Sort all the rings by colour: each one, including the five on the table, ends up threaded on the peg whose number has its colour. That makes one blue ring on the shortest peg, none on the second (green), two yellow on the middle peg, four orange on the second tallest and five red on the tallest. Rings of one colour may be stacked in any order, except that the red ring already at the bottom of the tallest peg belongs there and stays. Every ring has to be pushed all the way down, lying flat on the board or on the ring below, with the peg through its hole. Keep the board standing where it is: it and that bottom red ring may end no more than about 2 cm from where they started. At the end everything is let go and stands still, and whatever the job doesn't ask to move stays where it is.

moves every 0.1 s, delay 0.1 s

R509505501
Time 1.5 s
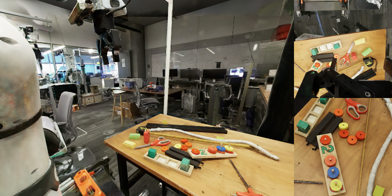C512 R465497378509600501434505575081e405428270

R519509501500502500500
R532515502500504501500
R543519502499505501500
R544519501499505501500
R546520502499505501500
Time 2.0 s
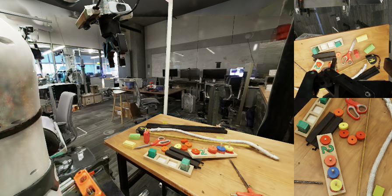C512 R472501379509600502438504578081e406426273

R546520502499505501500
R548521502499505501500
R537516501499504501500
R538516501498504501500
R540516502499505501500
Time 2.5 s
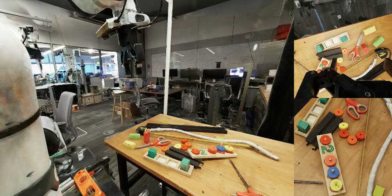C512 R487509380507600502444503583081e412421282

R546516504499506501500
R538512503499505501500
R539513504498506501500
R541514505499507501500
R546516505499508501500
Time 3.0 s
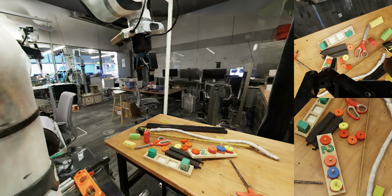C512 R499515380507600501450502586081e420418290

R538513504499507501500
R540515504498508502500
R542516505499509502500
R547518506499510502500
R539514505499508501500
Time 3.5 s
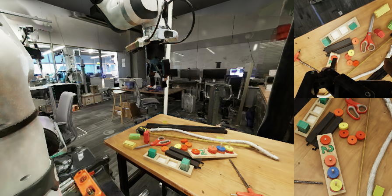C512 R512521381505600501458501591081e430416298

R540516505498508501500
R542516506498509501500
R547518506499510501500
R539514504499508501500
R541517504499508501500
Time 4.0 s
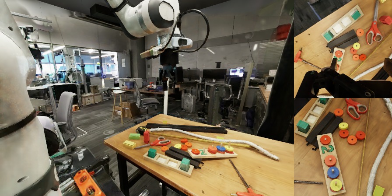C512 R525528382504600501467501594081e442416306

R543518504499508501500
R547520505499509501500
R539515504499507501500
R541517504499507501500
R543518505499507501500
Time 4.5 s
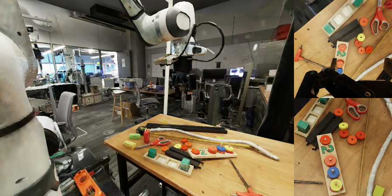C512 R537535383502600501475500597081e454418311

R547520505499508501500
R539517504498506501500
R539518504498505500500
R537517504498505500500
R535515504499505500500
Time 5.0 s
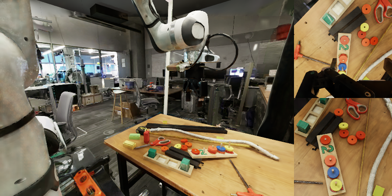C512 R549541384501600501482499598081e465422316

R533514503499505500500
R528511502499504500500
R524509502499503500500
R520508501
R518506501
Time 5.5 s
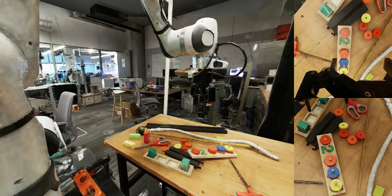C512 R557546385500600501486499599081e473426319

R516506500
R516506500498502499500
R516506499
R515505499
R513503499
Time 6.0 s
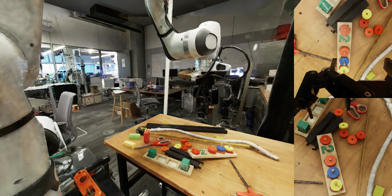C512 R561549385500600501487499599081e476428321

R511501499
R509500499
R508499498
R507499498
R506499498
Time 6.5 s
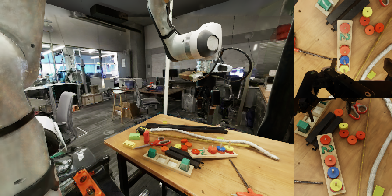C512 R562550385500600500488500599081e477429321

R504500499
hold
hold
hold
R498499499
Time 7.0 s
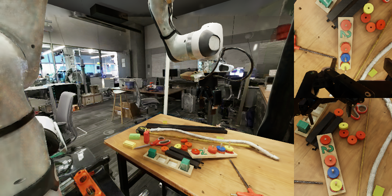C512 R564550385501600500488500599081e478430322

R498499499
R498499499
R498499500
hold
hold
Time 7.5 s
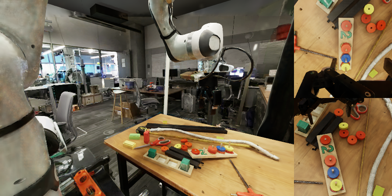C512 R564550385500600499488501599081e478430322

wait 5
R508505501501500500479
R516510502501500499479
R527521502501501500482
R536532501501501500491
R535533501
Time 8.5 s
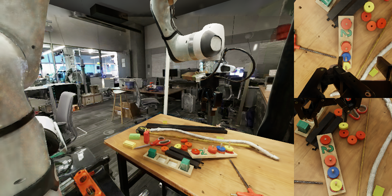C512 R566551385500600499489501599061e480431322

R538537502500500501500
R540538503
R542539503500499501500
R542541502
R542543501500498502500
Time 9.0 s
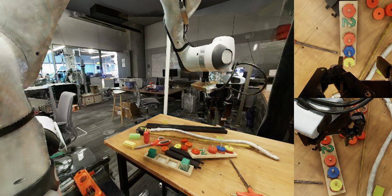C512 R577563385499600498492502600060e490441327

R541543500500498503500
R540544500500499503500
R538545501
R533540502
R524538502
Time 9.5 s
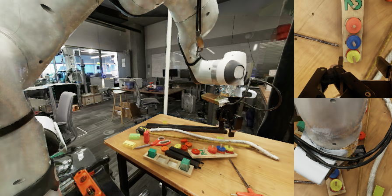C512 R588576384497600497492503600060e500455330

R517534501501498501500
R512529501
R510525500
R509522499
R508519499
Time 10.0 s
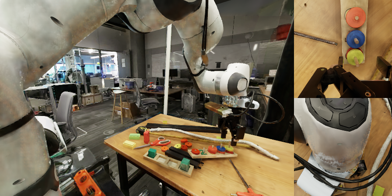C512 R592587385495600496492503600060e505464332

R507518499
R507516499
R508516499
R507514498501498500500
R505512497
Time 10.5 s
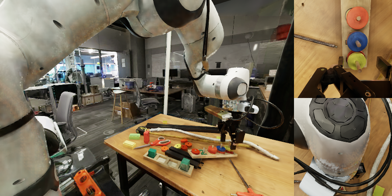C512 R591591385494600496492504600060e506467333

R505509497
R505507498
R506506498
R506506498
R506506498
R506506498
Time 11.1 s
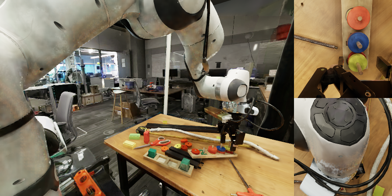C512 R591592384494600496492504600060e506468333

R506505499
R505504500
R503503501
R501501501
hold
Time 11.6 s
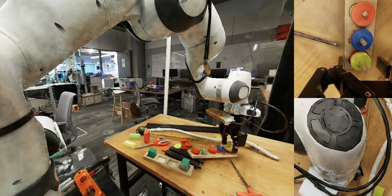C512 R593594383494600496490503599060e507469333

R499499502
R499499502
R498499502
R498499502
R498499501
R498499501
R498499501
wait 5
R499499499500500501460
R499499499499500500460
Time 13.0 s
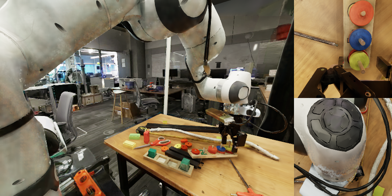C512 R593594384494600497491503600059e507469333

R499499499499500500460
R499499499499500500460
R499499499499500500461
R499499499499500500465
R499499499499500500465
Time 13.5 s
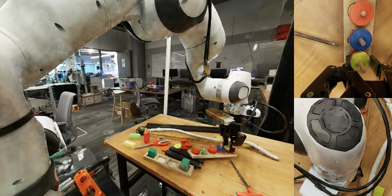C512 R593594384494600497491503600036e507469333

R499499499499500500465
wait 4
R497496498499500501490
R495492496498500502490
R496489497
R498486498
R499485499
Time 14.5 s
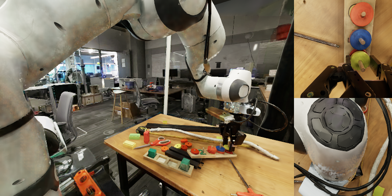C512 R592592384493600496491504599036e506468332

R499485499
R499486499
R499486499
R499487499
R498486499
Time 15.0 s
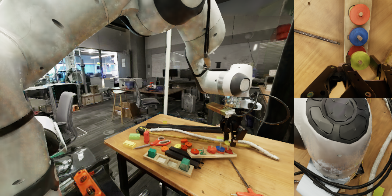C512 R592586384493600495490504599036e506465332

R498486499
R498486499
R497486499
R497486499
R489486500501500499490
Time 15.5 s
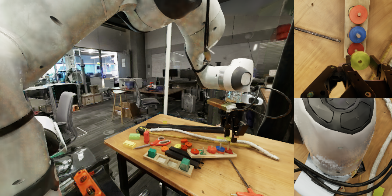C512 R593581384493600495490504599036e504462332

R481487500
R467491499502501498490
R457495500502501497490
R461498499502501497490
R456502497502501498490
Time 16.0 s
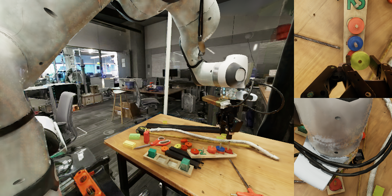C512 R585578384493600495490504599036e501456331

R455505495
R455507493
R459509494
R465510495
R472509497501501498490
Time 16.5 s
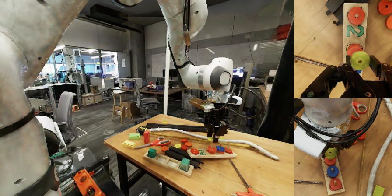C512 R571581382493600495490504599036e495448330

R481507498501501498490
R489508500502501497490
R495508501502501497490
R499509501502501497490
R500509501
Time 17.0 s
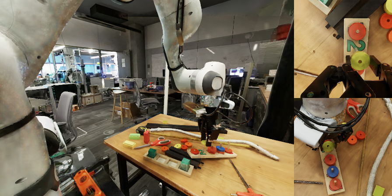C512 R564585381493600495490504599036e493445330

R501510502
R502510502
R501509501500501499490
R501508501
R502508501
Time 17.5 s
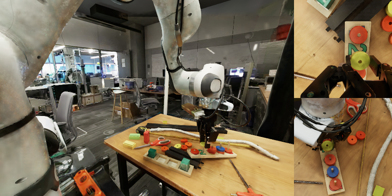C512 R562586381493600496490504599036e493445330

R502507502
R503507502
R504506502
R504506503
R504506503
R504506503
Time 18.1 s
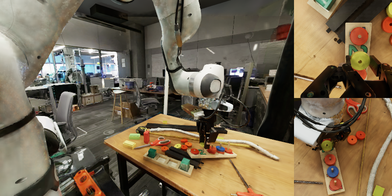C512 R562587380493600495491504599036e493446330

R504505502
R504503502
R504501501
R503499501
R503499500
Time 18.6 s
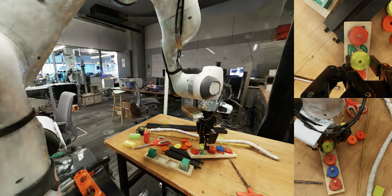C512 R562588381494600496491504600036e494446331

R502499500
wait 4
R497500500
R496501500
R496500500
R496500499
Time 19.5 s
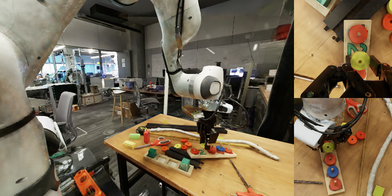C512 R563588381495600496491504600036e494447331

R497500499
R497500499
R497500498
R497500499
R497500499
R497499499
R497499499
R498499499
R499498499
R499498499
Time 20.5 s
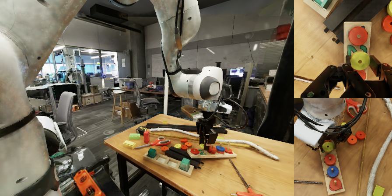C512 R562589381494600495491504600036e494447331

R500498500
R500498500
R500498500
R500498500
R499498499
R499498499
R499498499
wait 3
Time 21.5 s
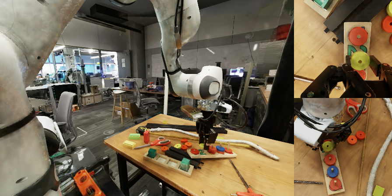C512 R562588381495600496491504600036e493446331

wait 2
R501502500
R501503500
R501504500
R501505501
R501505501
R501506500
R501507501
R501508501
R503510501
R505512502
R506513502
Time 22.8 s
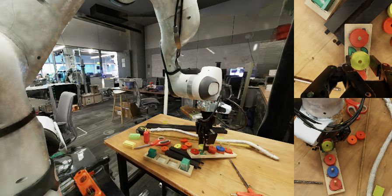C512 R561589381494600496491504600036e493446331

R506516502
R505518502
R500500500
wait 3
R501503500
R501505501500500499490
R501507501
R501510501
R500512500
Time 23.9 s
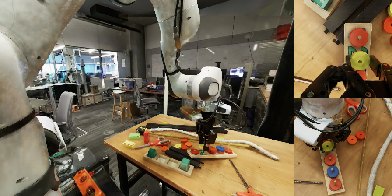C512 R561589381495600496491503600036e493446331

R500514500
R501516500
R502517501
R503517501
R503517502
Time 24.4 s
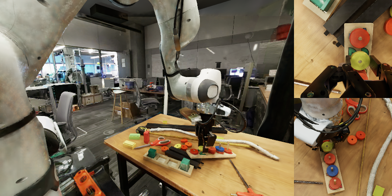C512 R561591380495600496491503600036e494447331

R503514502
R504512502
R504510503
R504508503
R504508503
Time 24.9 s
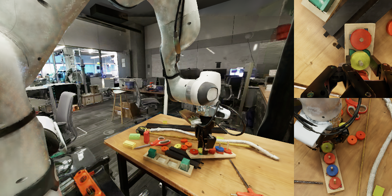C512 R560593380495600496491503600036e494448331

R505508503
R505507503
R505506503
R504504502
R502504501
R500500500
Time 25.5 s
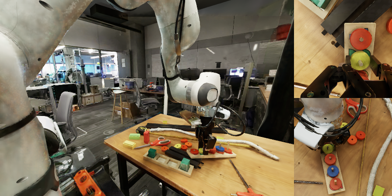C512 R561594381496600496491504600036e495449332

R500500500
hold
hold
R500500500500500500519
R499500500500500500519
R499500499500500500519
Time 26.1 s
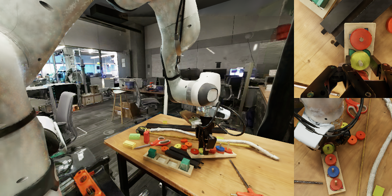C512 R561594381496600496491504600039e495449332

R500499500500500500512
R501498500
R501497500
R500498500
R499498500
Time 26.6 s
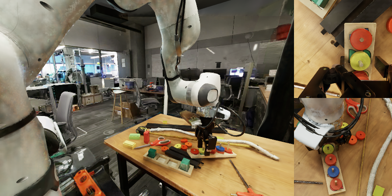C512 R562595381496600496491504600055e495449333

R499498499
R499498499
R499498499
R499498499
R494492499500500501506
R489485498499500501506
R482484497
R476485496
R473487495
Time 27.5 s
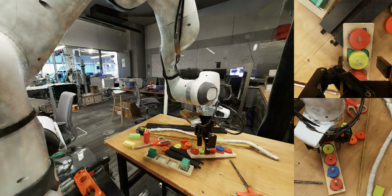C512 R561593382496600496491503600061e494448332

R474490494
R480492494
R484496495
R487499496
R488502497
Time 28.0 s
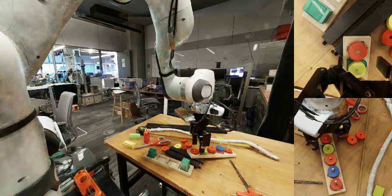C512 R555591381495600495491505599061e491445332

R488504498
R489503497
R490502496500501501500
R493500497
R495499497
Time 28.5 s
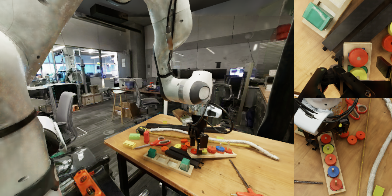C512 R552593380495600495491505599061e491445332

R495499498
R495498498
R495499498
R496498498
R497498499
R498497500
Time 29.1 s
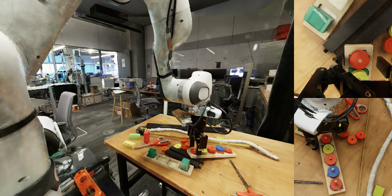C512 R552593380494600494492505600061e491445332

R499497500
hold
hold
hold
hold
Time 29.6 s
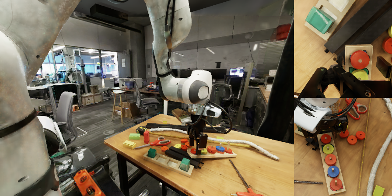C512 R551592380494600495492505600061e490444332

hold
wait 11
R500502500500499500460
R500501500500499500460
R500501500500499500460
R500501500500499500460
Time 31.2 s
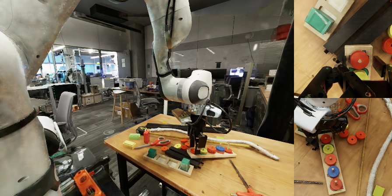C512 R551592380494600495492505600044e490444332

R500501500500499500461
R500501500500499500465
R500501500500500500465
R500501500500500500465
hold
